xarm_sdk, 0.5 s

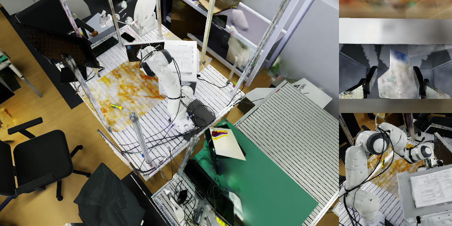R 433 -242 116, -56 -59 -59, 73 -68 -1, 63. Camera -579 590 1745, 35 -29 -89, -64 -77 0
arm.set_servo_cartesian([432.8, -242.3, 116.2, -179.5, 54.1, 47.2])
arm.set_gripper_position(658)

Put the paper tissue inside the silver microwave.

arm.set_servo_cartesian([421.1, -257.7, 91.1, -179.7, 54.0, 47.1])
arm.set_gripper_position(605)
